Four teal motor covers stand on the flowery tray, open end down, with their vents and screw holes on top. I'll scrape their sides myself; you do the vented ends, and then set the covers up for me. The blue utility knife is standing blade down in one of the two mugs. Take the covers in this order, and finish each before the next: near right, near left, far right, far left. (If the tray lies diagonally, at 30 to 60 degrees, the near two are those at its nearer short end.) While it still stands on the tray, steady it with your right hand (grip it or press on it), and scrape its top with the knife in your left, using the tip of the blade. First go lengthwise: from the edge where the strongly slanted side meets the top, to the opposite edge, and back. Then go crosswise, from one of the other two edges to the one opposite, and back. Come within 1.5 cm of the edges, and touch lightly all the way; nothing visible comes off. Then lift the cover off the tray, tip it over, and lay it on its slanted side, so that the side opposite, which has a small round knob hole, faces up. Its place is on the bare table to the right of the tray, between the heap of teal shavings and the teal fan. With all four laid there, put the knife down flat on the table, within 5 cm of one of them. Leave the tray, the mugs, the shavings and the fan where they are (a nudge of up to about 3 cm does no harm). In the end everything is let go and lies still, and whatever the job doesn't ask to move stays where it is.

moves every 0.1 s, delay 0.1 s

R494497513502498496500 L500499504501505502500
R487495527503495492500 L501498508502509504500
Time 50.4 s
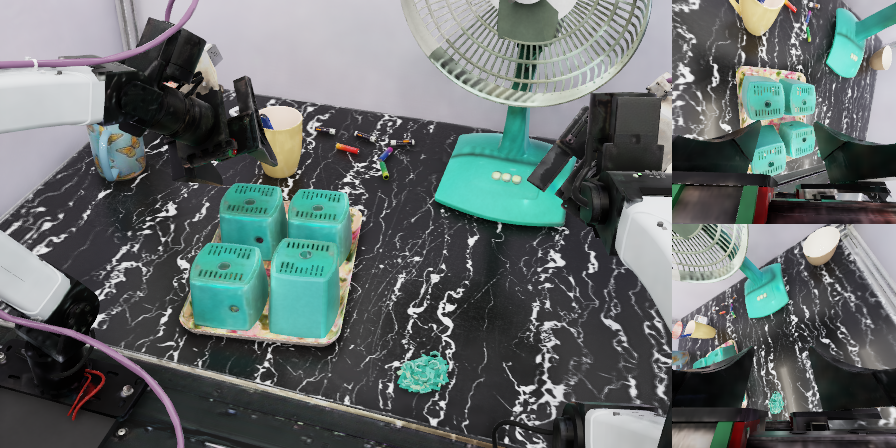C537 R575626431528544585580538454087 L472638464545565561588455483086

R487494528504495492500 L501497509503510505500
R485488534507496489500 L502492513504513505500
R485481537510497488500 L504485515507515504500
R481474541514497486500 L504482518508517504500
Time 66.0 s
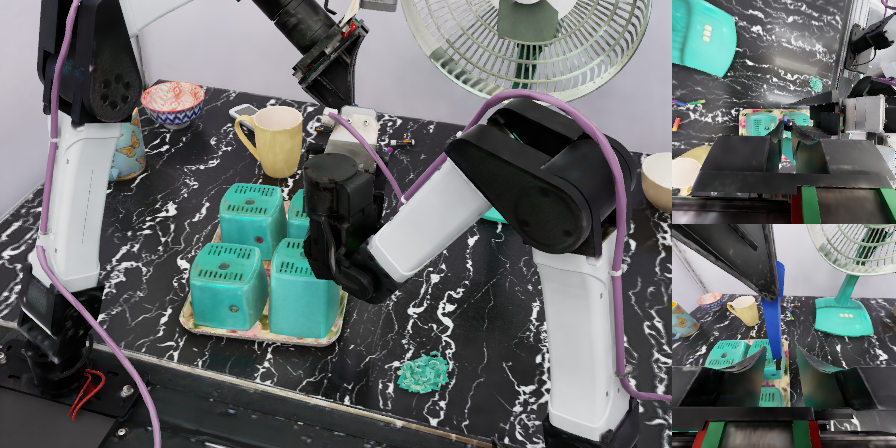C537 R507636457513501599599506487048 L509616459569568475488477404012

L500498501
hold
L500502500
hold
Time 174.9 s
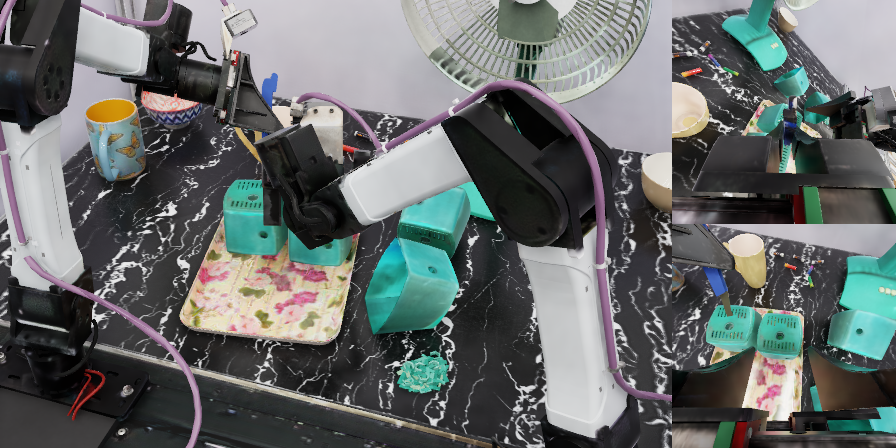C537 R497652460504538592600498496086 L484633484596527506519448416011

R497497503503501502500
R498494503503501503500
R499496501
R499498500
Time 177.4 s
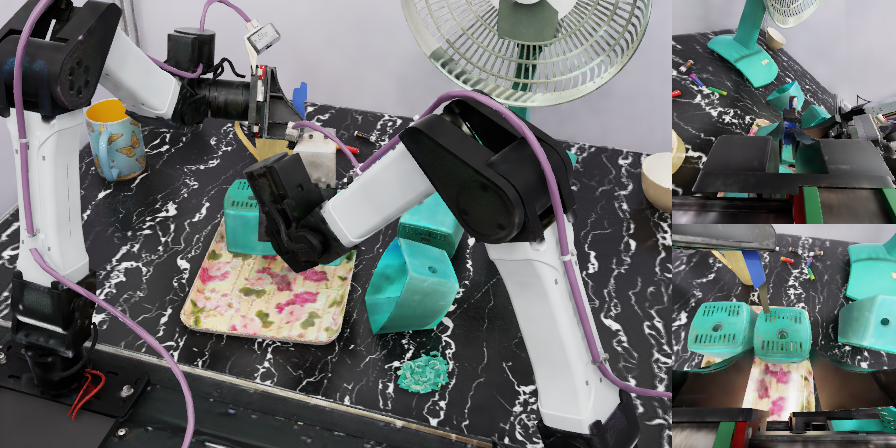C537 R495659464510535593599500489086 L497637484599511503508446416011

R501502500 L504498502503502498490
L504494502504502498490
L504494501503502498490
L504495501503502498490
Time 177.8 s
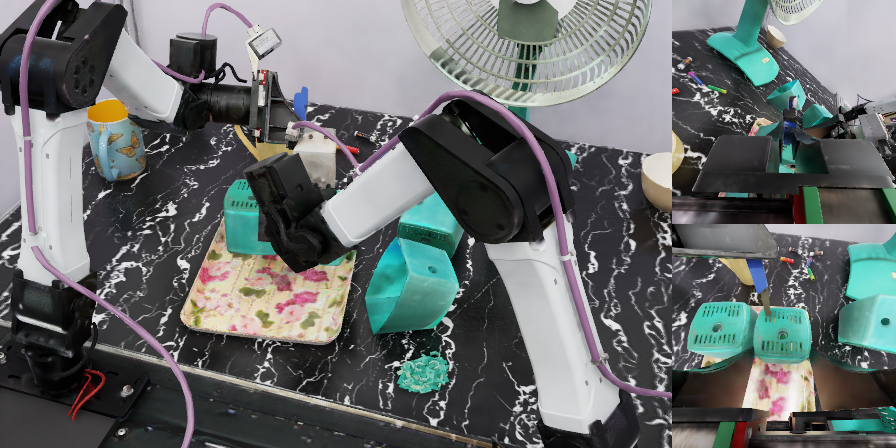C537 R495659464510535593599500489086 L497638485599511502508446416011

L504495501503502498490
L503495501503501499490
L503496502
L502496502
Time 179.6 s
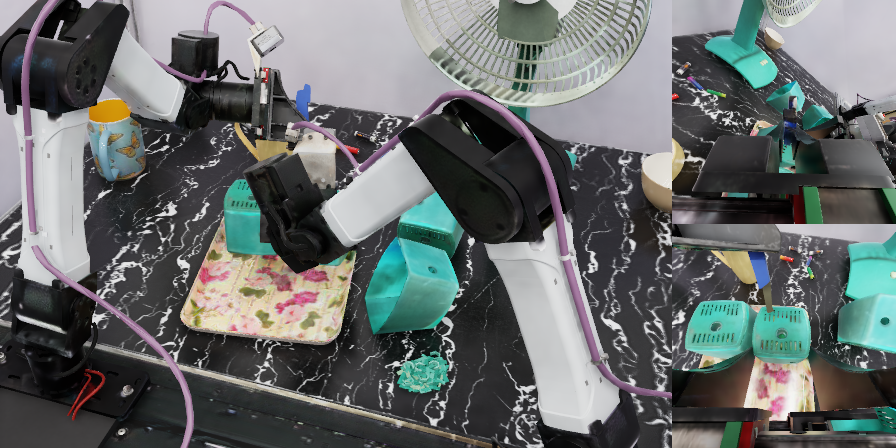C537 R495660464510536593599499489082 L498637485599510501506448415011

R499503500 L502507515
R500502500 L502512515
R500502500 L500522512498500501490
R501502500 L499526505496500502490
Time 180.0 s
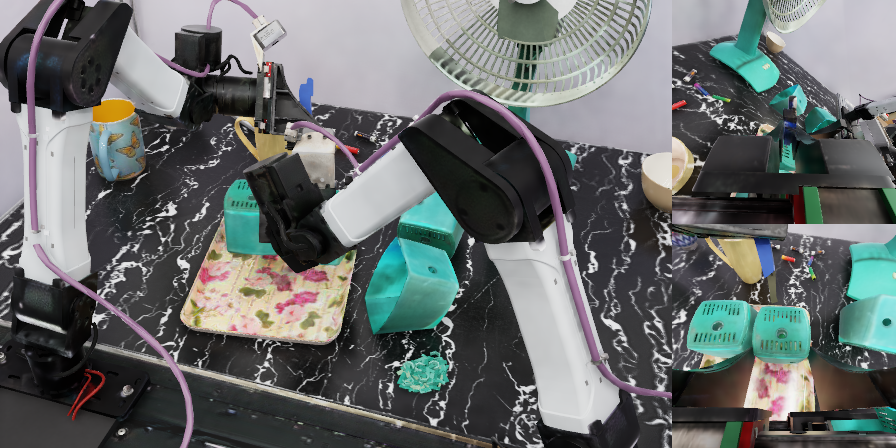C537 R495660464509536593600500490082 L499638488600510501506448415011

R501502499 L498523503496499502490
R501503500 L498518501497499502490
R501502499 L497518501497499502490
R501502500 L497521501497499503490
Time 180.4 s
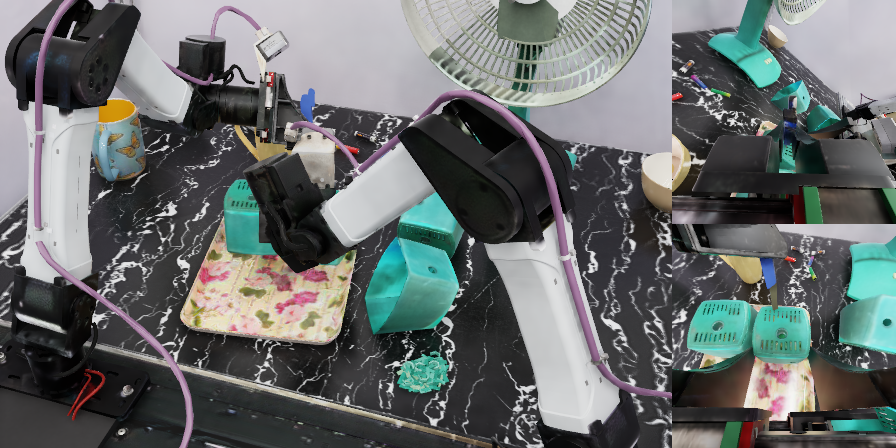C537 R495660464509536593600500490082 L499641488599511501506447415011

R501502499 L497524501496498503490
R501502500 L497527500495498504490
R501502499 L497527500495498504490
R501502500 L497527501495498504490
R501502499 L496527501495498504490
R501502499 L496527501495498504490
R501502499 L496527501495498504490
R502502499 L497527501495498504490
R502502500 L497526500495498504490
R501502499 L497526499495498504490
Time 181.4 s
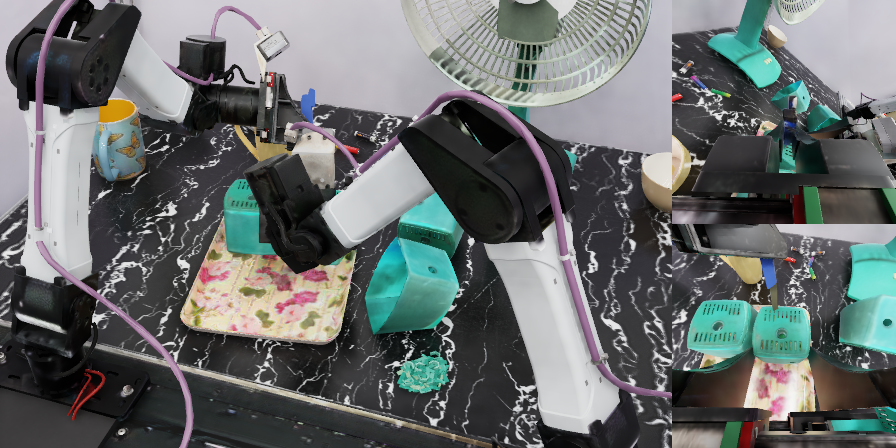C537 R495660464509535593600500490082 L499641488599511500506447415011

R501502499 L496526499495498504490
R501502499 L496526499495498504490
R501502500 L496526499495498504490
R501502499 L497526499495498504490
R501502499 L497526499495498504490
R501502499 L496526499495498504490
R501502499 L496526499495498504490
L496526499495498504490
L497526499495498504490
L497526499495498504490
L496526499495498504490
L496526499495498504490
L496526499495498504490
L497526499495498504490
L497526499495498504490
L496526499495498504490
L496526499495498504490
L496526499495498504490
L498528491492501504490
L499530484489503504490
L497528479489503504490
L494526477490502505490
L493524471490502504490
L492522466490502504490
L492522463490503504490
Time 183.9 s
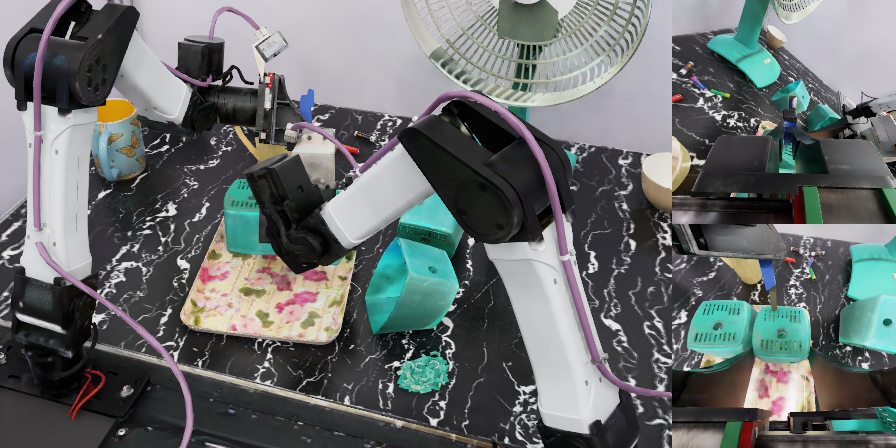C537 R495660464509535593599500490082 L498640486599510501506449414011

L493522462489503505490
L494522462489504505490
L494522462488504505490
L495522467488503505490
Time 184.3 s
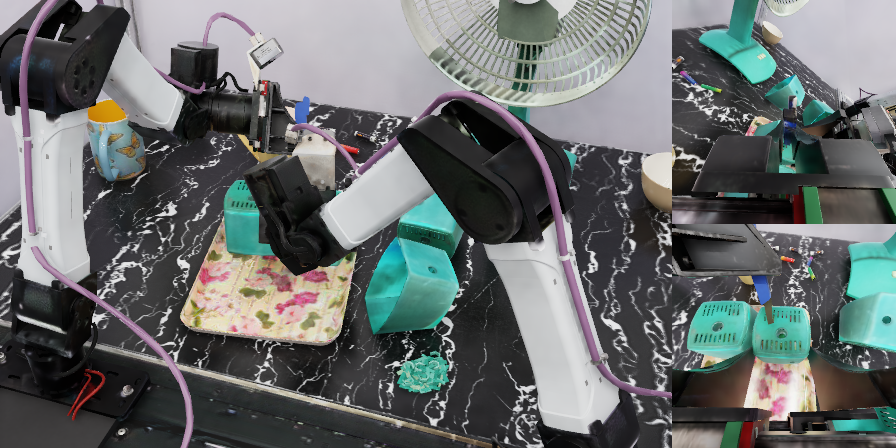C537 R495660463510535593599501489082 L497640480599511500505450414011

L495522469488503505490
L495523470488503505490
L494523471487503505490
L494523471487503505490
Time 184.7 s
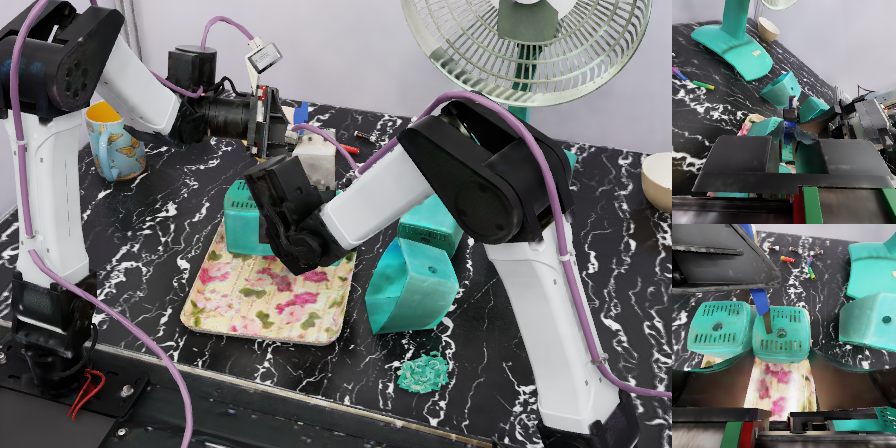C537 R495660463510535593599501489082 L497640476599511499505450414011

L494524471486503505490
L494524470486503505490
L495524472486503505490
L495524474486503505490
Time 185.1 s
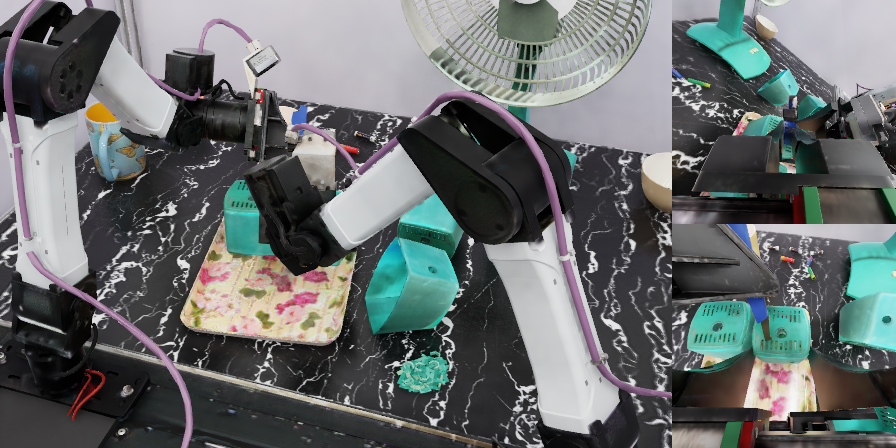C537 R495660463510535593599501489082 L496640474599512498504450414011

L496524477487503505490
L496524477487502505490
L496523477487502505490
L496523477487502505490
L496524479486502505490
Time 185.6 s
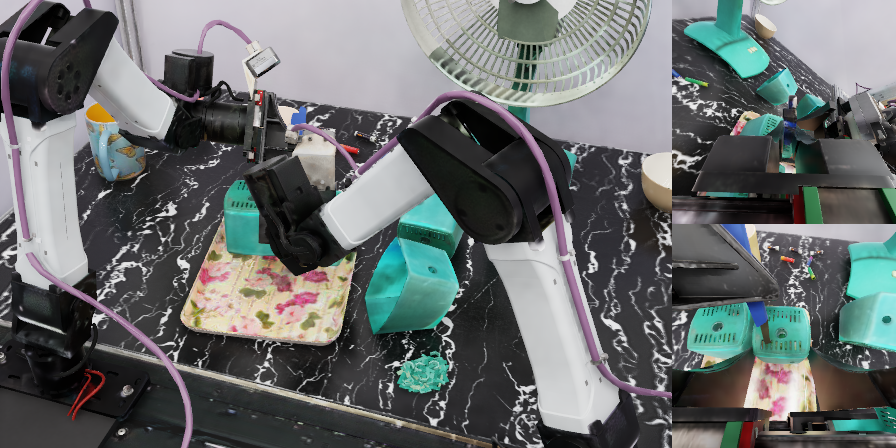C537 R495660463510535593599501489082 L496640473599512498504450414011

L496524479486502505490
L496524480486502505490
L496524477486502505490
L495524474486503505490
L495524471486503505490
L495524471486503505490
L495524473486503505490
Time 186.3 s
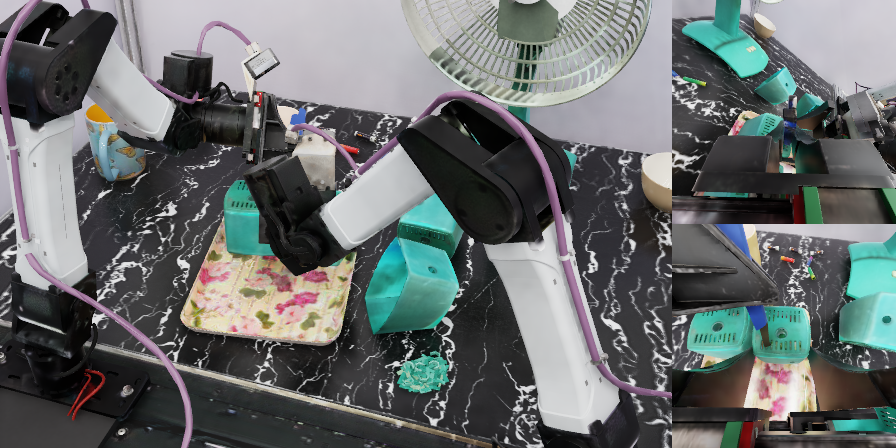C537 R495660463510535593599501489082 L496641472599512498504450414011

L496524476486502505490
L496524477486502505490
L496524478486502505490
L496524478486502505490
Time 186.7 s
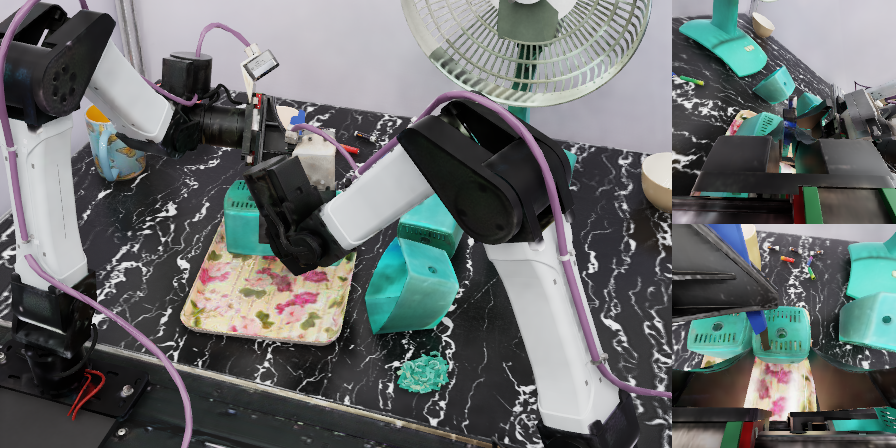C537 R495660463510535593599501489082 L496641471599511497504450413011

L496524478486502505490
L496524478486502505490
L496524478485502506490
L496522488489500505490
L496520497493497504490
L497517505498494503490
L497516514501492502490
L497517517501492502490
L497517521500492501490
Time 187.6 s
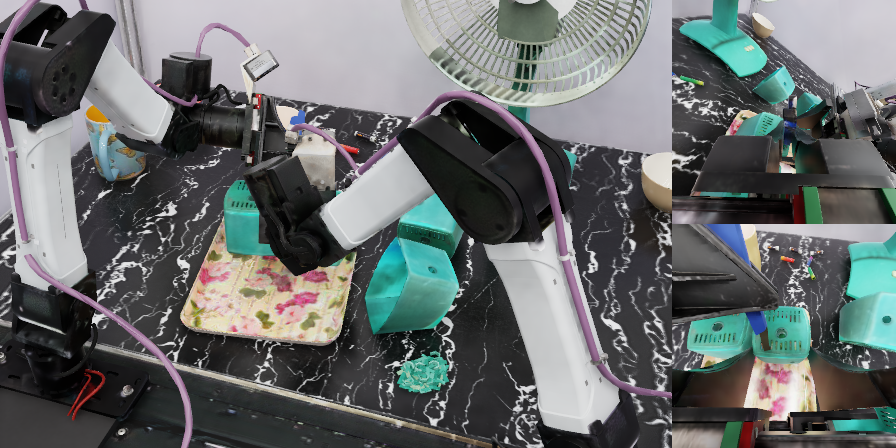C537 R495660463510535593599501489082 L496640471599511498503450413011

L499515524500492500490
L498512529501492500490
L497512533501490500490
L495512536502489500490
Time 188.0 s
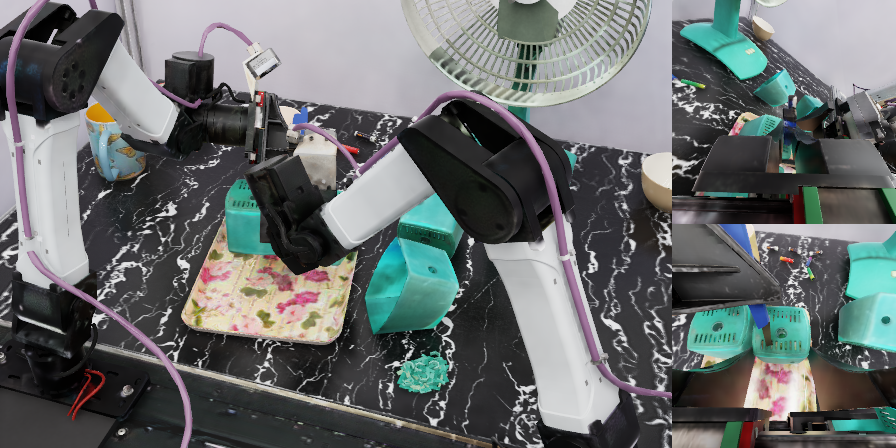C537 R495660464510535593599501489082 L497640475600509498503449414011

L495512536503490500490
L496512534503490500490
L496513529503491501490
L495514526503491501490
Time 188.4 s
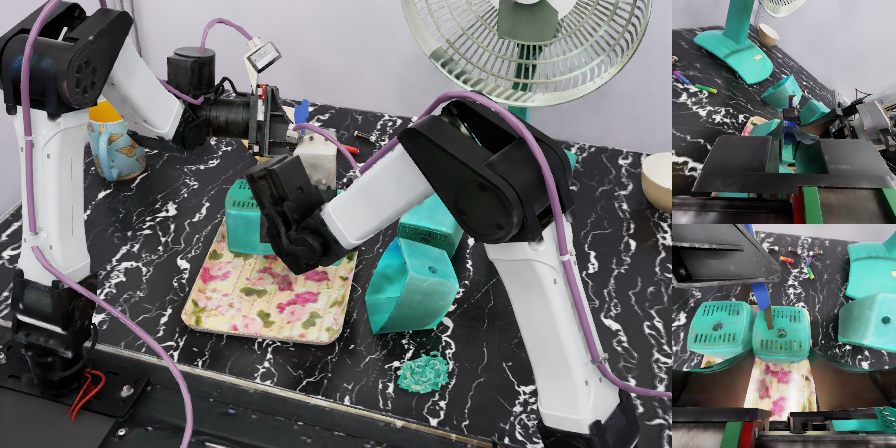C537 R495660464510535593599501489082 L497640480600507500504449414011

L495515525503491502490
L495516525502491502490
L495517525501491502490
L494518524501491502490
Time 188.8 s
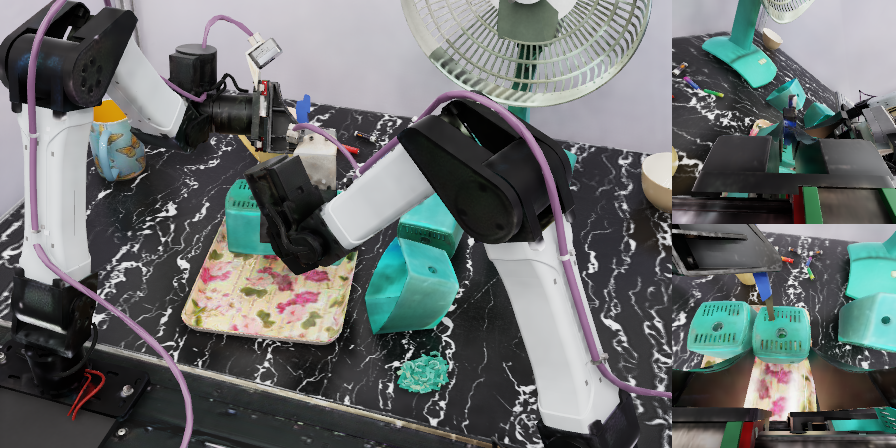C537 R495660464510535593599501489082 L498640484600507501504450413011

L494519524501491503490
L493519521501492503490
L493519518500492503490
L492520515499492503490
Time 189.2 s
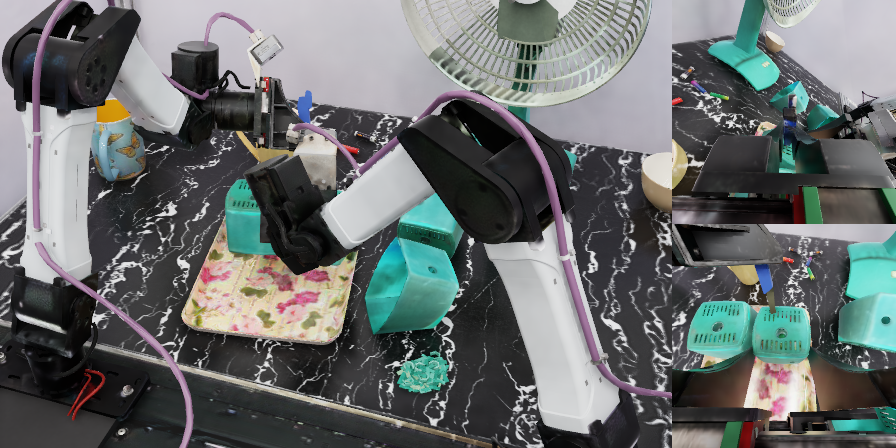C537 R495660464510535593599501489082 L498640486600507502505452412011

L492520514499492503490
L492519514499492503490
L492520514499492503490
L492519514499492503490
L492519514499492503490
L493519515499492503490
L493519517499492503490
L493519517499492503490
L493520516499492503490
L492520515499492503490
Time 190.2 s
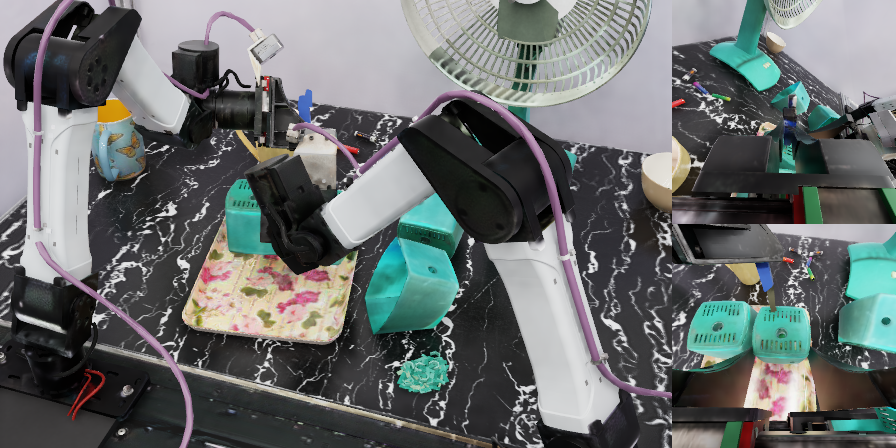C537 R495660464510535593599500489082 L499640486600507502505452412011

L492520514498492503490
L492520514499492503490
L492520514499492503490
L492519514499492503490
L492520514498492503490
L490526503493496504490
L489531494488498505490
L488534489486500505490
L486530487487499505490
L484526486489499504490
L481525483489499504490
L479524481489499504490
R502500500 L482524481489500504490
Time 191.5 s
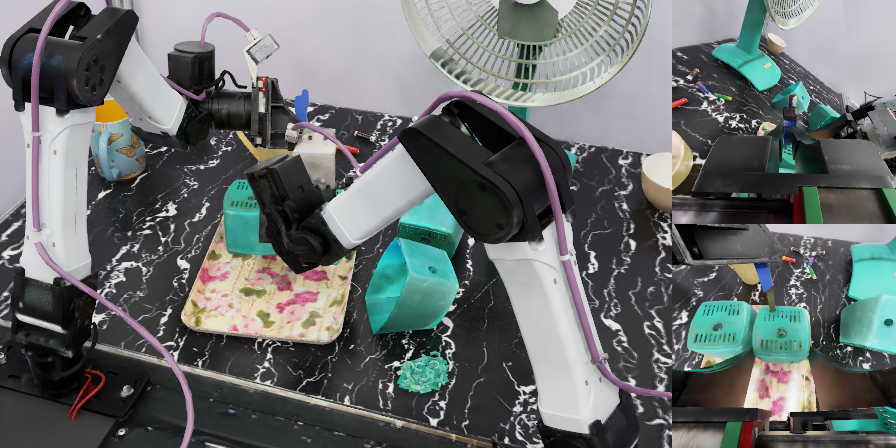C537 R495660464509535593600500491082 L497640486600506504506454412011

R503500500 L483525481488500504490
R503499500 L484526480488501504490
R503499500 L484527479487501504490
R503499500 L483527478487501504490
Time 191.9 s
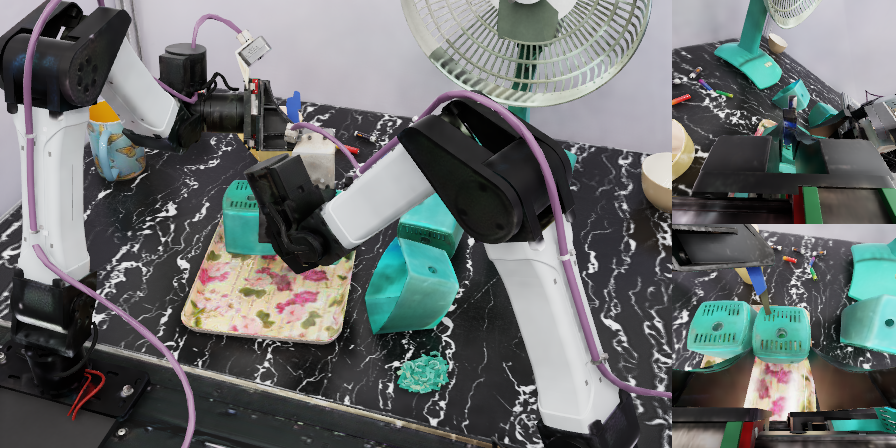C537 R494660464508535593600500491082 L494640484600506505508455411011

R503500500 L483527477486502504490
R503500500 L485527479486502504490
R503500500 L488527480486502504490
R503499500 L490527481486502504490
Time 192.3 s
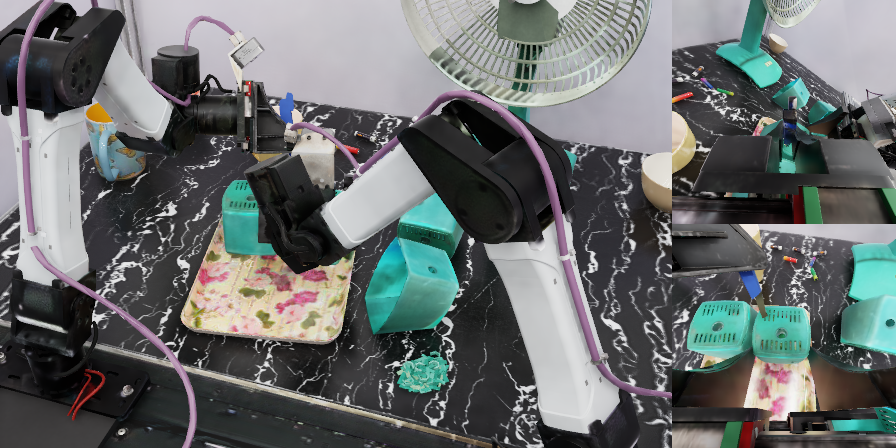C537 R494660464508535593600500491082 L493640483600506506508456411011

R503500500 L490527481486502504490
R503499500 L490527482485502504490
R503499500 L490527482485502504490
R503499500 L490527482485502504490
R503500500 L490527482485502504490
R504499500 L490526482485502504490
R504499500 L489526482486502504490
R504500500 L487526483486502504490
R503499500 L487526483486502504490
R503500500 L487526483486502504490
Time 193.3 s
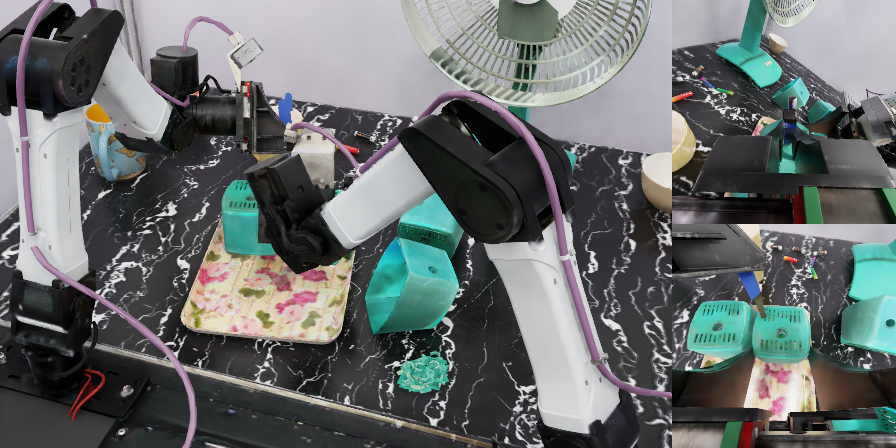C537 R494660464508535593600500491082 L492640483600506506508455411011

R503499500 L488526483486502504490
R503499500 L489526483486501504490
R504500500501503500490 L489526483486501504490
R504500500501503500490 L489526483486501504490
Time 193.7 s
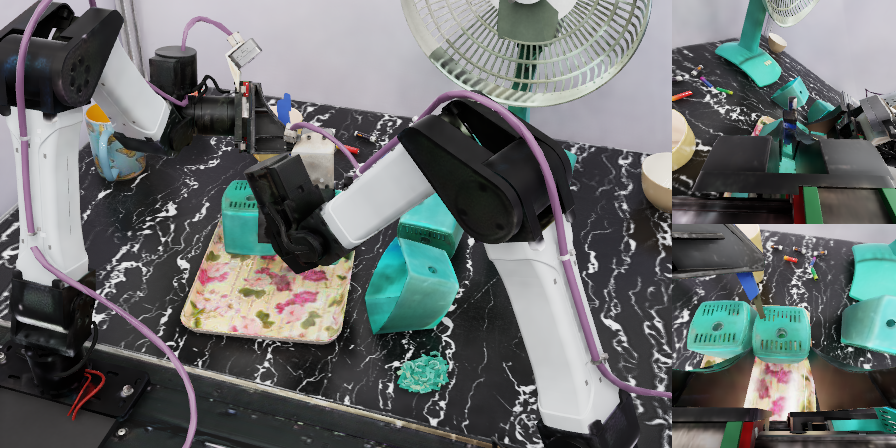C537 R494660464508535593600500492082 L492640483600506506508455411011

R504500500501503500490 L490526484486501504490
R504499501501503500490 L490526484486501504490
R504499501501503500490 L490526484486502504490
R504499501501503500490 L496521489489501504490
R504499500501503500490 L503517493492500503490
R504499500501503500490 L508517491492501503490
R504499500501503500490 L513517490492502503490
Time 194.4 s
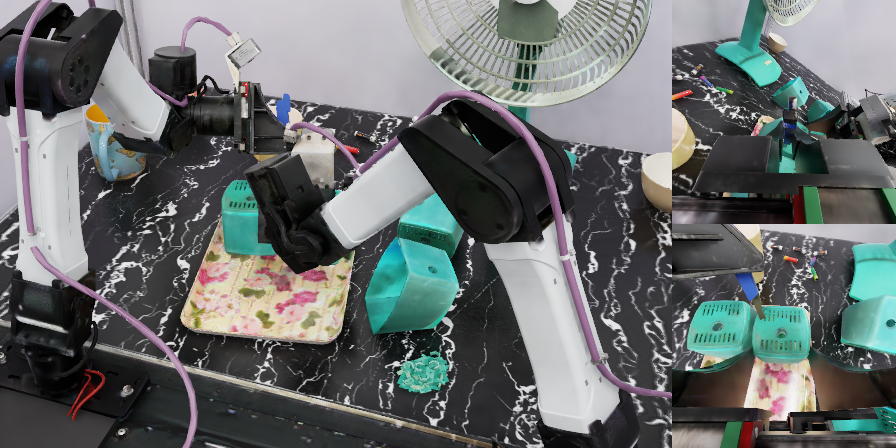C537 R494660464508536593600500492082 L492640483600506506508455411011

R504499501501503500490 L518516490492502503490
R504499501501503500490 L523514490492503503490
R504499501501503500490 L523515491491502503490
R504500500501503500490 L522516491491502503490
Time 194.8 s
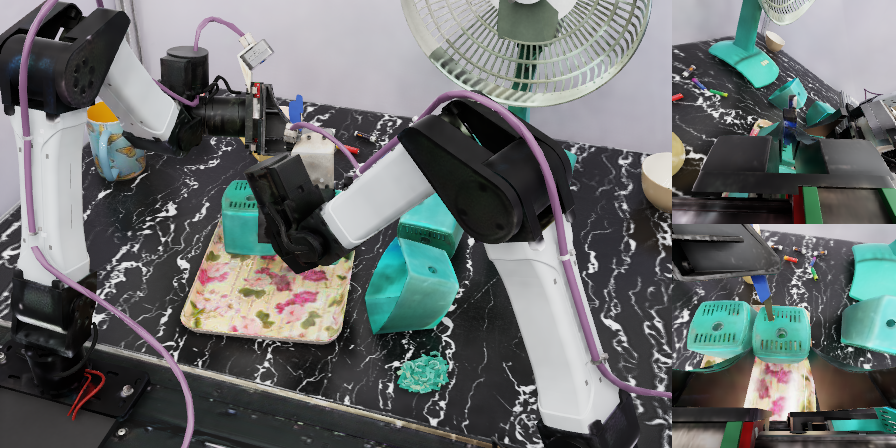C537 R494660464508536593600500492082 L498640481600507503506454411011

R504499500501503500490 L522516491491502504490
R504499501501503500490 L521516491490502504490
R505499501501503500490 L516516492491501504490
R504499501501503500490 L513518492491500504490
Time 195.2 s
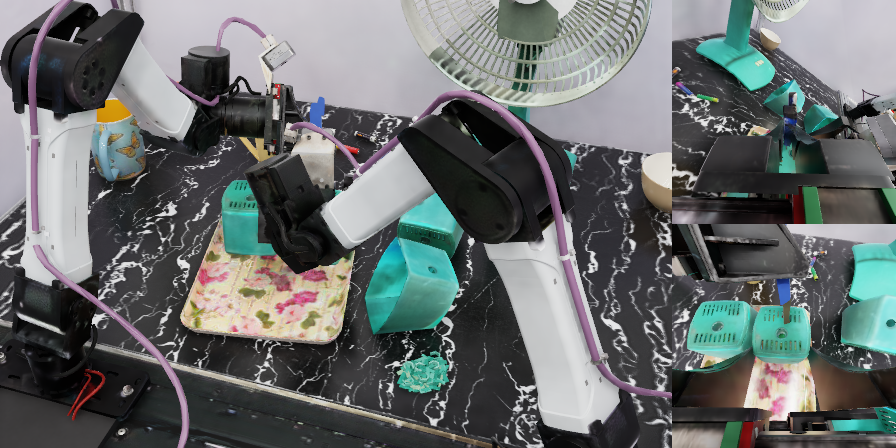C537 R494660464508536593600500492082 L504640480600508500503452412011

R504499500501503500490 L510519493491500504490
R504499500 L510520492491500504490
R504500500 L510521491491501504490
R504500501 L510522491491501505490
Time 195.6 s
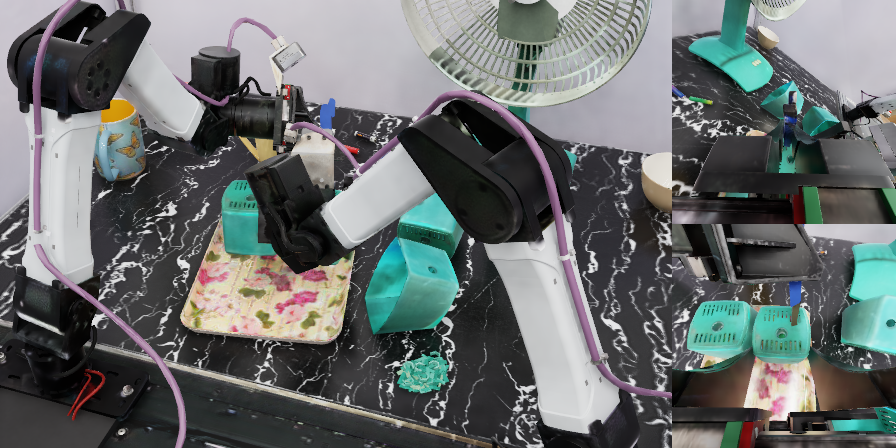C537 R494660464508536593600500492082 L506641479600508499503451413011

R503500500 L510523491491501505490
R503500500 L509524491491501505490
R503500500 L506524491491500505490
R504500501 L504524492491500505490
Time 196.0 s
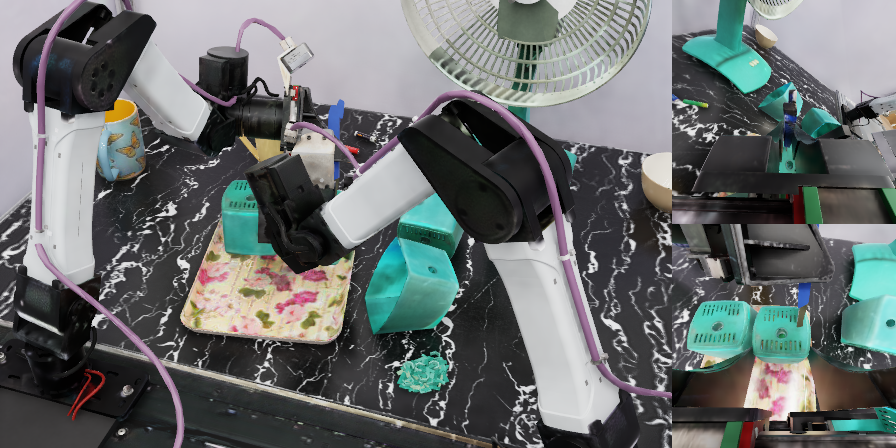C537 R494660464508536593600500491082 L509641479600508497502451413011

R504500501 L502524492491499505490
R503500500 L502523493491499505490
R503500500 L502524493491499505490
R503500500 L502524493491499505490
R503500501 L501523493491500505490
R502500500 L501523493491500505490
R502500500 L501523493491500505490
R502500500 L504524492491500505490
R502500501 L507524492491500505490
R502500501 L507524492491500505490
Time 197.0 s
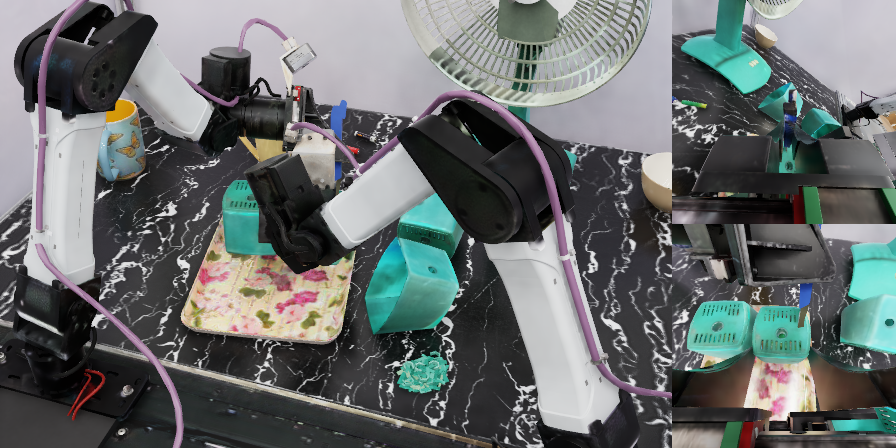C537 R495660464509535593600500490082 L510641478600509497502451413011

L505524492491500505490
L503524493490500505490
L502524493490499505490
L502524493490499505490
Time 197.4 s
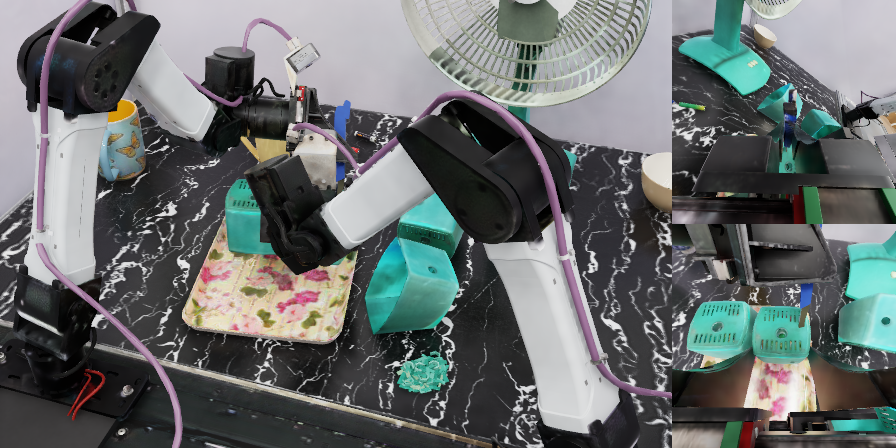C537 R495660464510535593599500489082 L511641478600509497502451413011

L501524493491500505490
L501524493491500505490
L501524493491500505490
L501524493491500505490
L501524493491500505490
L504524492491500505490
L507524492491500505490
L507524492491500505490
L505524492491500505490
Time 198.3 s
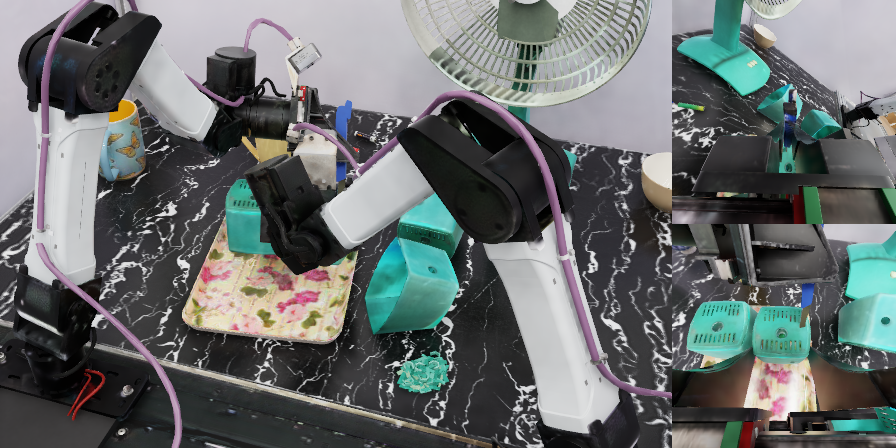C537 R495660464511535593599500488082 L512641478600509497501450413011

R498500500 L503524493491500505490
L502524493491500505490
L502524493491499505490
L502524493491499505490
L501524493491500505490
L501524493491500505490
L492531495490497505490
L483538498488495505490
L477536499488494504490
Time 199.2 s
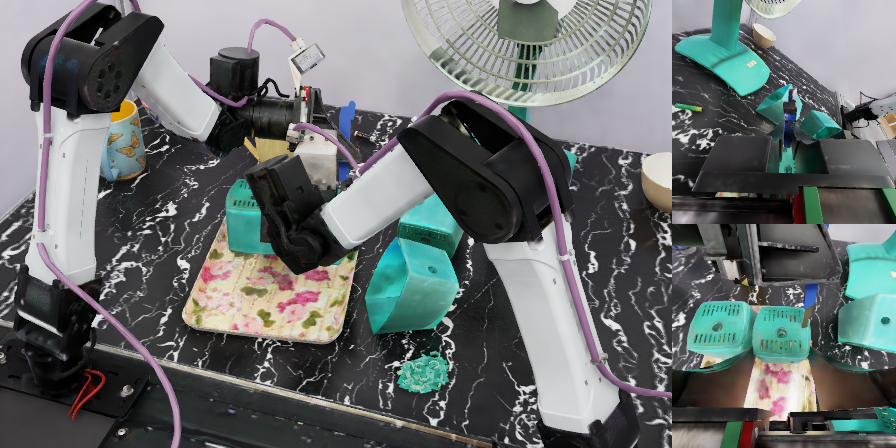C537 R495660464511535593599500488082 L512641478600508497501451413011

L474536499488494503490
L469532499489494502490
L465528500490494501490
L463528499490494501490
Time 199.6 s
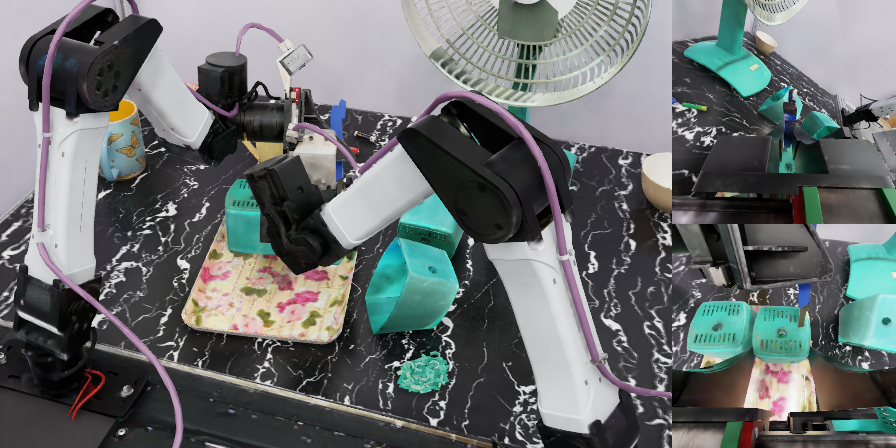C537 R495660464510535593599500489082 L508640479600503501502452412011

L462527498491495500490
L464524496492496501490
L467522495492498502490
L473521494492499503490
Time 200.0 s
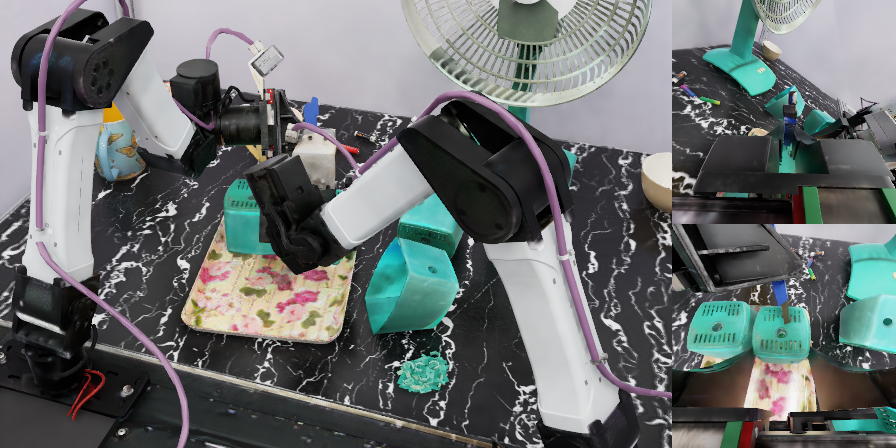C537 R495660464509535593599500490082 L500640481600499507505452412011

L476521493492499504490
L478521492493500504490
L478520492493500504490
L479520492493500503490
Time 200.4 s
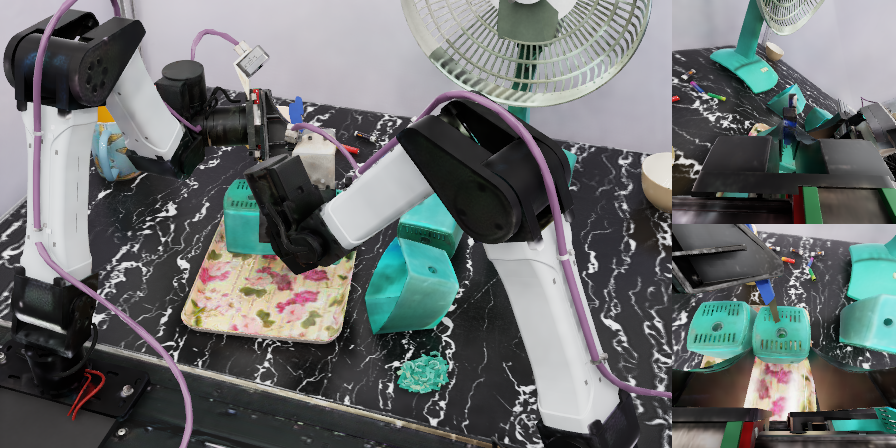C537 R495660464509535593599500490082 L496640481600499508506453412011

L479520492492499503490
L480519492492499503490
L482519492492500503490
L485520492492500503490
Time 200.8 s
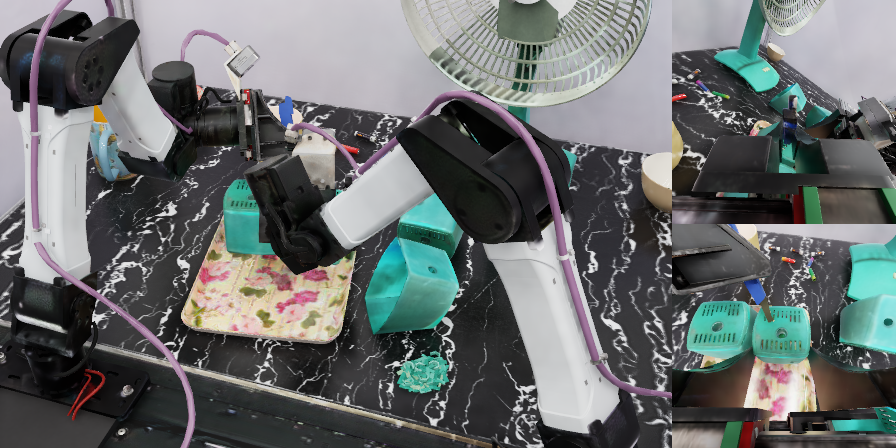C537 R495660464509535593599500490082 L493640482600498509507454412011

L488519491492501503490
L489519491491500503490
L490519491491500504490
L490519491491500504490
L490519491491501503490
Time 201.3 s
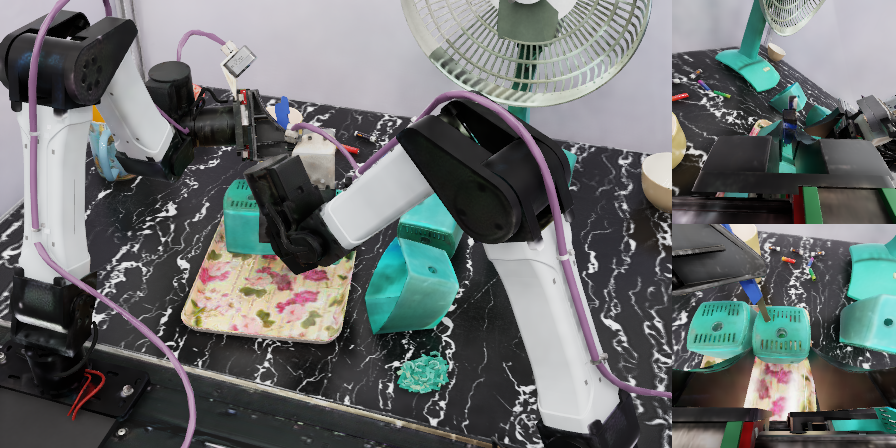C537 R495660464509535593599500490082 L493640482600498509507454412011

L490519491491501503490
L490519491491501503490
L487519492492500503490
L484519492492500503490
L481519492492499503490
L482519493492499503490
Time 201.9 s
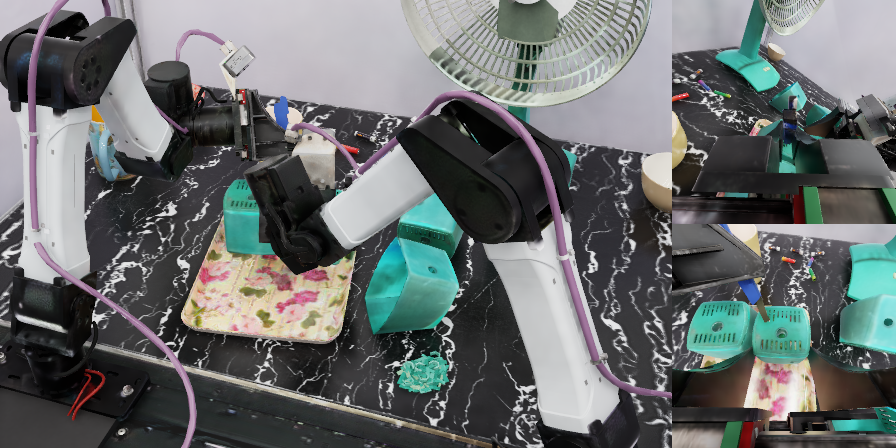C537 R495660464509535593599500490082 L492640482600498509507454411011

L485519492491499503490
L488519492492500503490
L489519491491500503490
L489518491491500503490
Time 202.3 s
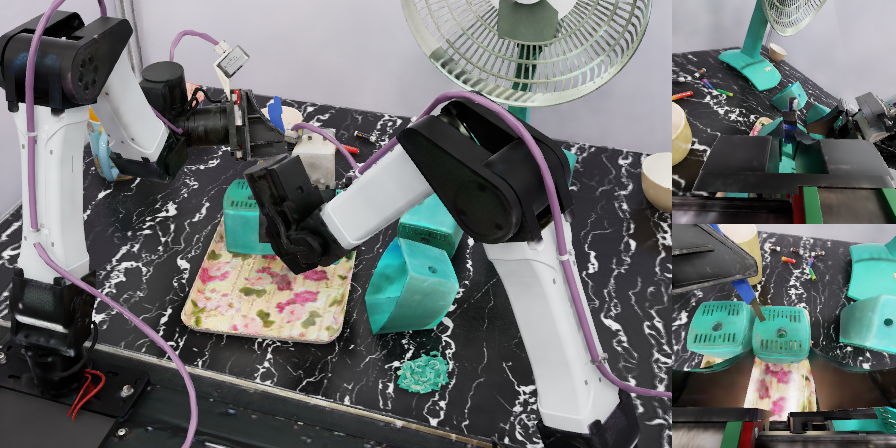C537 R495660464509535593599500490082 L490640482599498510508454411011

L490518491491500503490
L490518491491500503490
L490518491491500503490
L490518491491500503490
L489518491492500503490
L487518492492500503490
L488518492492500503490
L488518491492500503490
L489518491492500503490
L489518491492500503490
L489518492492500503490
L490518491492500503490
L490518491492500503490
L490518492492500503490
L492503494496500501490
L494489497500499500490
L494484498501499499490
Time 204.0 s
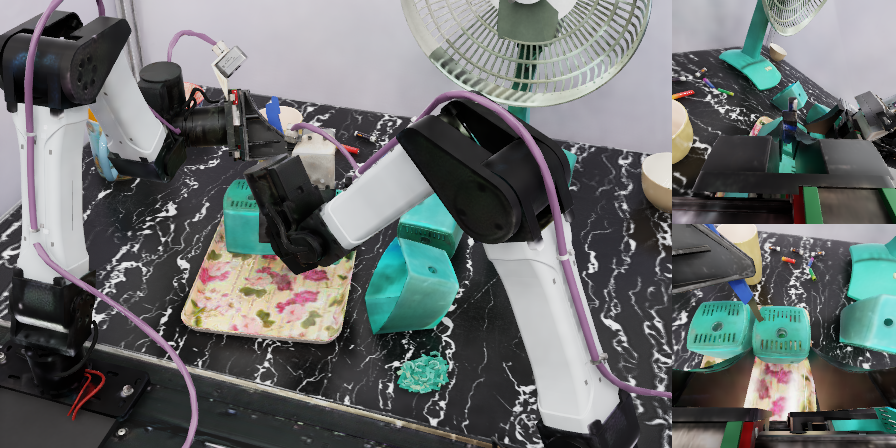C537 R495660464509535593599500490082 L490640482599499510509454412011

L495478502501498500490
L495473506501497500490
L495475516499495502490
L494477524498494503490
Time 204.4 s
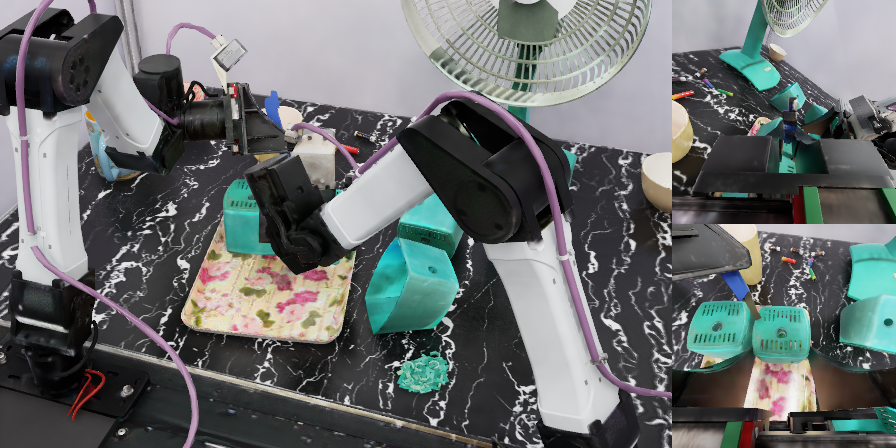C537 R495660464509535593599500490082 L490635483599500511510454412011

L493485530497492506490
L491493531495490507490
L490497529494490509490
L489498527494490509490
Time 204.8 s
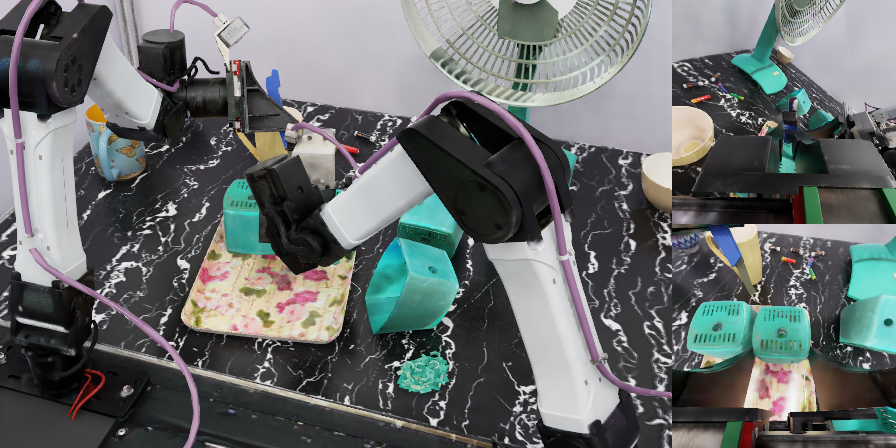C537 R495660464509535593599500490082 L489634492598507517519451415011

R498487502502501503490 L488497525495491510490
R495474504505501505490 L487497523495492510490
R495474504505501505490 L485497519495492511490
R495475504505501505490 L484497516495493511490
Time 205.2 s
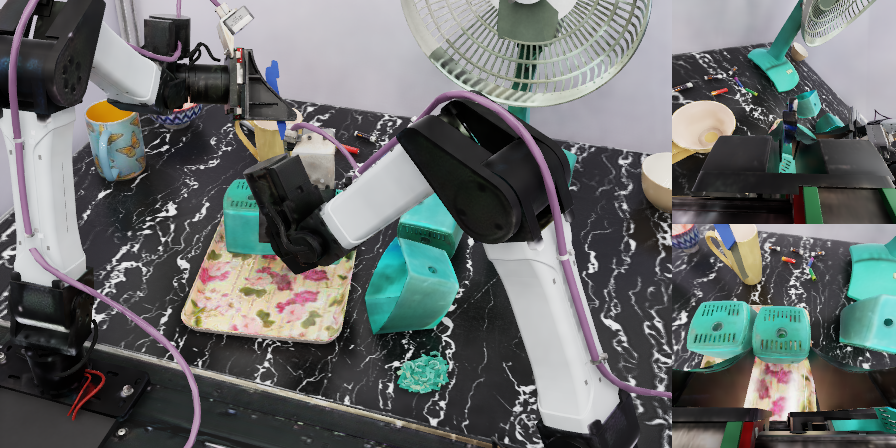C537 R495660464509535593599500490082 L487634499596518523529449419011

R496476504505501505490 L484499511494494510490
R496476504505501505490 L485498508495495509490
R496477504505501505490 L488497505497496506490
R497477504505501505490 L491496503498497503490
